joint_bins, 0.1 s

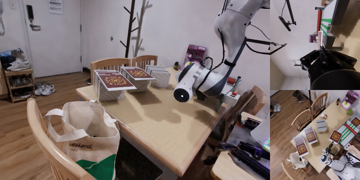R joints 19 28 7 -137 -79 86 75, 438 -80 176, 24 -97 -3, -4 2 -100, 4. Camera 152 821 439, 58 -70 -42, -71 -68 15

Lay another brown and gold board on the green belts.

125 130 125 129 132 128 130 0
